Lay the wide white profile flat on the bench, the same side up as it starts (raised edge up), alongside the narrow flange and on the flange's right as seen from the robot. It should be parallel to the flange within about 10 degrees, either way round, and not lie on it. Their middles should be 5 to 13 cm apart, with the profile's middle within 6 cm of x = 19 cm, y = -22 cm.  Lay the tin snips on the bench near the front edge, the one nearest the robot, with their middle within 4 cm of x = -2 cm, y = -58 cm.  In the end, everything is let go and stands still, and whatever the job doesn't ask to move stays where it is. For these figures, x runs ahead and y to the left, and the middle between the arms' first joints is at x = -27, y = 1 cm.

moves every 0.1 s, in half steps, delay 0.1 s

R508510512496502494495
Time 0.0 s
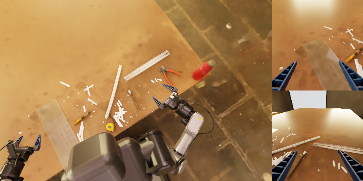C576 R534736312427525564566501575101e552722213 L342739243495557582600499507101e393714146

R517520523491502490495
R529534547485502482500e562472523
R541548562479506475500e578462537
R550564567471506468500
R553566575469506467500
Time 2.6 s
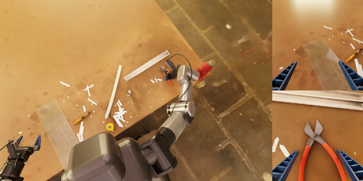C576 R563787359475591533576497565097e559702277 L342739243495557582600499507101e393714146

R498504499498500499460
R497500501500498500460
R498500499500500500460
R498500499500500500460
R500502500500500500460
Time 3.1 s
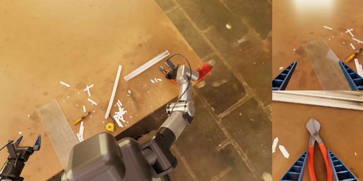C576 R563788359476591533576497565046e559702278 L342739243495557582600499507101e393714146

R500500500500500500460
R500500500500500500460
R500488500
R500476500
R503456503
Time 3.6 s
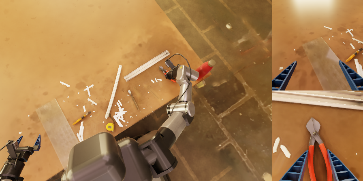C576 R562786359476591532576497565046e560702277 L342739243495557582600499507101e393714146

R505444504
R505452504
R504466501
R502484501
R501492503
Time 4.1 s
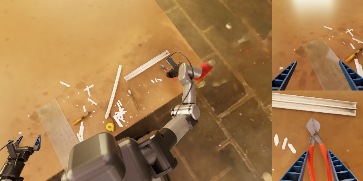C576 R563777359476591532576497565046e564701274 L342739243495557582600499507101e393714146

R501496503
R500494504
R500494504
R500496504
R500496504
R499496502
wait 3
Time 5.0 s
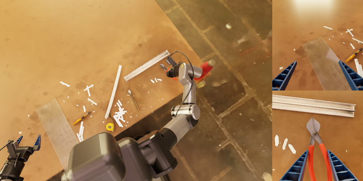C576 R563777359476591533576496565046e565700273 L342739243495557582600499507101e393714146

hold
R511502483500492500490
R520500465500484500490
R540502432498472499490
R552502411500462500490
R555518414499468497490
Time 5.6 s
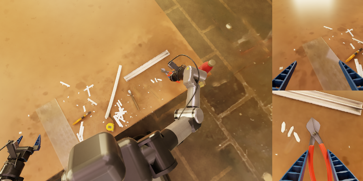C576 R569776347469591528560496580046e569700269 L342739243495557582600499507101e393714146

R547532426499472497490
R527544455497484501490
R513554477
R498542495e488504515
R494528498e493500512
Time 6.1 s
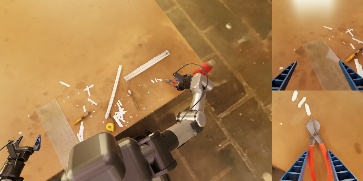C576 R575786337465591523550497587046e571700265 L342739243495557582600499507101e393714146

R501514498
R499504502
hold
hold
hold
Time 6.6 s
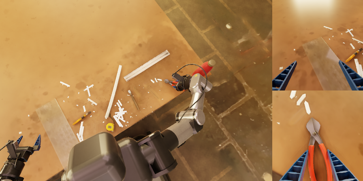C576 R575788337466591523549497587046e570700267 L342739243495557582600499507101e393714146

hold
R500502500500498500527
R500502500500498500527
R499502497500500500522
hold
hold
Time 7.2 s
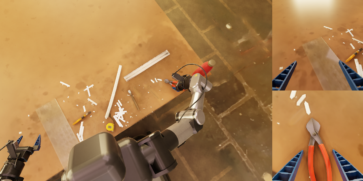C576 R575788337466591523549497587071e570700267 L342739243495557582600499507101e393714146

hold
hold
R500482500
R500466500
R499442504
R492428505500502500500
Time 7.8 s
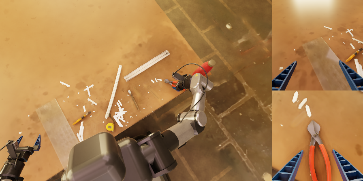C576 R574782337465591523550497587071e572699265 L342739243495557582600499507101e393714146

R470444523502506501500
R449470534501510503500
R421492552502514505500e491502514
R404504565504518506500e481512523
R397506564504516506500
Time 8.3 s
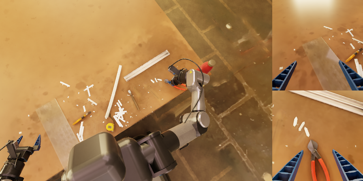C576 R560774348466589529561498579071e572698265 L342739243495557582600499507101e393714146

R392506567506516507500
R391504569506518507500
R391504569505518508500
R391504569505518508500
R393506569506518507500
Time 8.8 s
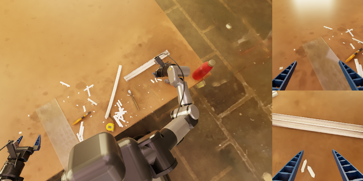C576 R534777365467586539575499566071e561704273 L342739243495557582600499507101e393714146

R402504562506516507500
R411502555506514507500
R439502539505510504500
R456500526504506501500
R481500512
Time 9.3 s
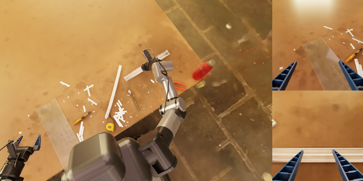C576 R516778377469583547583499556071e549707281 L342739243495557582600499507101e393714146

R490498503
hold
hold
R495510509502500501500
R489522519503500503500
R486534516
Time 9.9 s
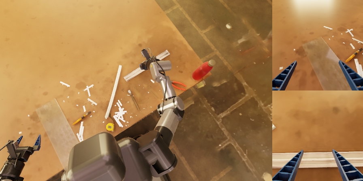C576 R515780379468582548583499556071e545707282 L342739243495557582600499507101e393714146

R489536513503500503500
R492532505
R497528501
R497516501
R497508501
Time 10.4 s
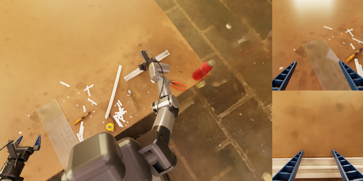C576 R513788381467581549583499556071e540707285 L342739243495557582600499507101e393714146

R501502496
R506498489498498499500
R513500483495496496500
R516500485493496495500
R517502477488490491500
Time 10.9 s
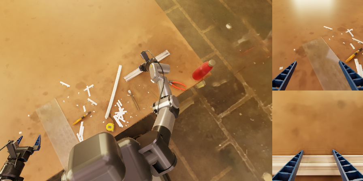C576 R515788378467583546582500558071e541707285 L342739243495557582600499507101e393714146

R522500470485484488500
R524498469484482486500
R528498465483482483500
R522498474486486486500
R516498485491492490500
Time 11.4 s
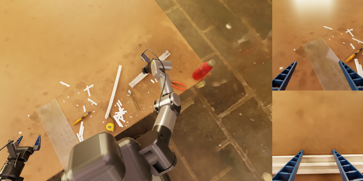C576 R520788370472592529572500569071e542703287 L342739243495557582600499507101e393714146

R508480496497496497500
R501462503
R500456504501494496472
R502460501501486492472
R505478498498466482484
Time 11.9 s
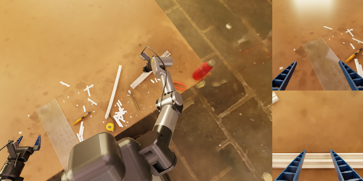C576 R520781369474593525568499574046e543700289 L342739243495557582600499507101e393714146

R507490498498450476500
R504494500501438468500
R505496498504426461500
R504496495503420458500
R507496494501420458500
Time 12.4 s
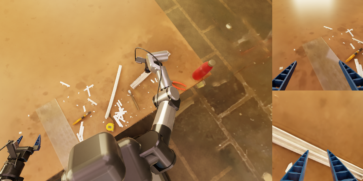C576 R523779368493598516509485598044e538696293 L342739243495557582600499507101e393714146

R504496495496420458500
R504496495494418457500
R503496497496426464500
R502496494498434470500
R506498496501454479500
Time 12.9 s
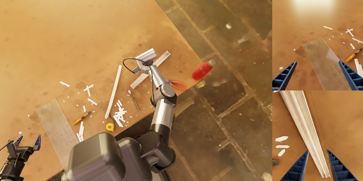C576 R524778367516597517439496579044e534695295 L342739243495557582600499507101e393714146

R508502495500470487500
R509502499500486494500
R504500500
hold
hold
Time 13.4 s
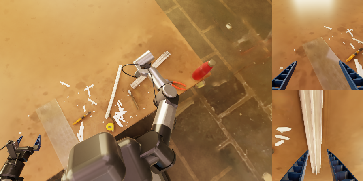C576 R524778366519596520429499571044e537695294 L342739243495557582600499507101e393714146

R504500500
R504500500
hold
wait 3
R500514500
R498526499
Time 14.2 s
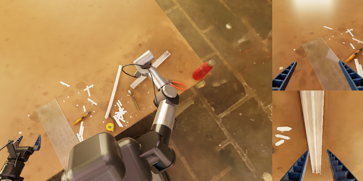C576 R525779367519596520429499571044e536696293 L342739243495557582600499507101e393714146

R494534498
R494534498
R496528500
R497524501
R495514502
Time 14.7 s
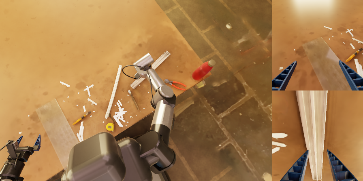C576 R525787366519596519429500571044e533698293 L342739243495557582600499507101e393714146

R496508500
R495502502500500500460
R497502501500502500460
R495500502500500500471
R495500502502500501478
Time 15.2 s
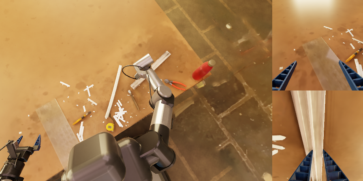C576 R525788366520596519430500571022e531698293 L342739243495557582600499507101e393714146

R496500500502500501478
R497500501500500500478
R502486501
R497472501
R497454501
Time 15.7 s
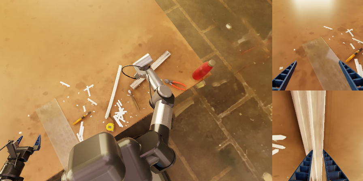C576 R525785366520596519430500571022e533697294 L342739243495557582600499507101e393714146

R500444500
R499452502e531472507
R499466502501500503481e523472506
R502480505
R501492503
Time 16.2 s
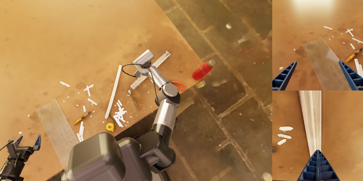C576 R525776366519596519430500572000e538693294 L342739243495557582600499507101e393714146

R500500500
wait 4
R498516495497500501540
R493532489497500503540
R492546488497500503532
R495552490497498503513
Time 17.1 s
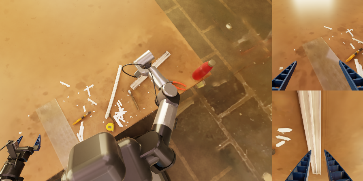C576 R524781365517597518430499571040e537694294 L342739243495557582600499507101e393714146

R498542493
R500532496
R499518497
R498508499
R497502501500500500460
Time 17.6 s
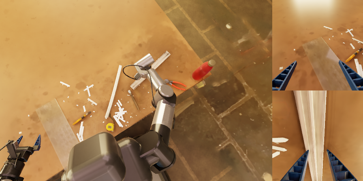C576 R524788364517597517430499571043e534697294 L342739243495557582600499507101e393714146

R497502501500500500460
R497500501500500500471
R497500501500500500478
R496500500500500500478
R496500500500500500478
